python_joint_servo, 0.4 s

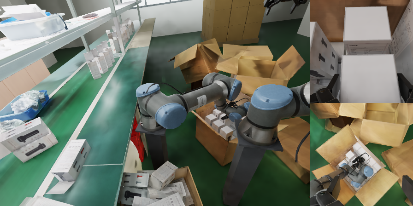R joints -73 -53 -111 -77 82 15, 367 -312 1174, 50 1 -87, -1 -100 -2, 87. L joints -131 -188 -49 -26 127 -81, 584 -223 312, 45 40 -80, 66 -75 0, 81. Camera -565 2 1326, 75 30 -59, 27 -95 -13
right.servo_j([-1.271, -0.920, -1.940, -1.348, 1.435, 0.267])
right.gripper.move(0.087)
left.servo_j([-2.279, -3.289, -0.860, -0.459, 2.213, -1.408])
left.gripper.move(0.081)

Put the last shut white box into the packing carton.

left.servo_j([-2.278, -3.215, -0.942, -0.449, 2.213, -1.407])
